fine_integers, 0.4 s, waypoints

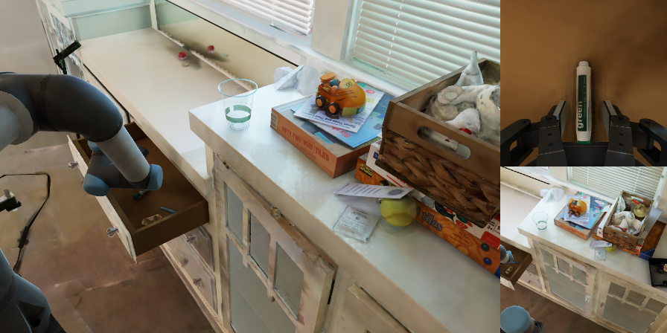R 576 554 -4, 41 6 -91, 15 -99 0, 38. Camera 23 -450 908, 59 53 -61, 66 -75 0
57558,55397,-361,-30329,-2280,-6628,3800

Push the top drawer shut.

56989,56184,8155,-30691,-1294,-5853,3810
